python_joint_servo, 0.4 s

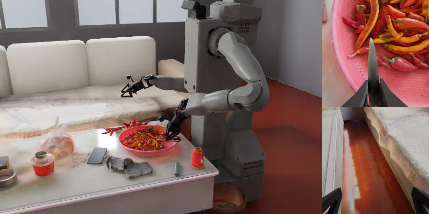R joints 26 -7 -15 125 -16 -36 -8, 458 -390 184, 88 -24 -42, -26 -96 0, 89. L joints 31 69 -80 -130 92 20 -52, 354 194 89, 45 -13 -88, -26 -97 1, 15. Camera 969 1758 886, -32 -88 -34, -94 34 0
right.servo_j([0.446, -0.118, -0.259, 2.184, -0.276, -0.621, -0.141])
right.gripper.move(0.089)
left.servo_j([0.540, 1.211, -1.396, -2.268, 1.600, 0.344, -0.911])
left.gripper.move(0.015)

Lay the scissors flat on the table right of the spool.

left.servo_j([0.465, 1.333, -1.424, -2.321, 1.605, 0.199, -0.925])
left.gripper.move(0.000)
